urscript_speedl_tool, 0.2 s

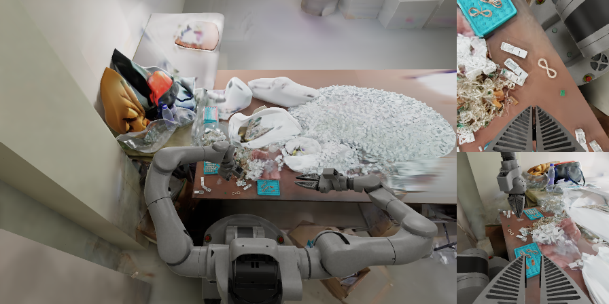R 335 1122 585, -80 49 34, 39 0 92, 24. L -35 1230 655, 1 100 6, -56 6 -83, 2. Camera 1296, -2 82 57, 100 3 0

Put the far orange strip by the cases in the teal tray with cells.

speedl(in_tool([0.000, 0.000, 0.000, 0.00, 0.00, 0.00]), a=5) # right
rq_move(202) # right
speedl(in_tool([-0.121, -0.023, 0.012, 0.04, -0.05, -0.15]), a=5) # left
rq_move(255) # left
